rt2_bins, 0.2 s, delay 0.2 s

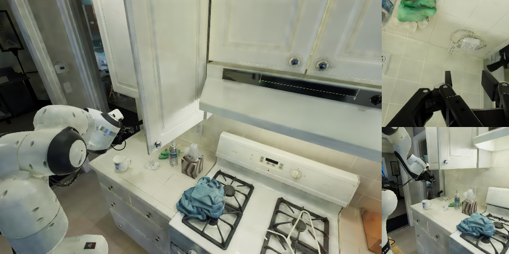R 613 317 329, 72 5 -70, -21 97 -14, 40. Camera -42 -447 956, 75 39 -54, 46 -89 0

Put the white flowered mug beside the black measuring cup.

0 120 142 111 129 128 127 133
